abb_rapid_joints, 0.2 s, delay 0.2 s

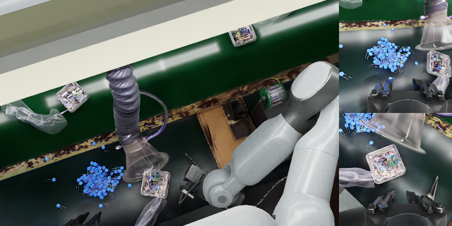R joints 27 49 -114 135 108 -3 49, 227 -83 71, 21 24 -95, 65 -76 -5, 27. L joints 77 11 15 -132 -88 1 -11, 230 220 122, 38 -43 -82, -31 -89 33, 44. Camera 126 2 1327, 27 -10 -96, -34 -94 0
T_ROB_R: MoveAbsJ [26.7,49.3,-114.3,134.8,108.1,-3.2,49.2], vmax, fine, tool0;
T_ROB_R: g_MoveTo 27.1;
T_ROB_L: MoveAbsJ [77.0,10.5,14.8,-132.4,-88.1,1.2,-11.2], vmax, fine, tool0;
T_ROB_L: g_MoveTo 44.3;

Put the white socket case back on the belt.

T_ROB_R: MoveAbsJ [24.1,59.7,-111.2,131.3,98.9,-8.7,45.7], vmax, fine, tool0;
T_ROB_R: g_MoveTo 19.6;
T_ROB_L: g_MoveTo 45.2;
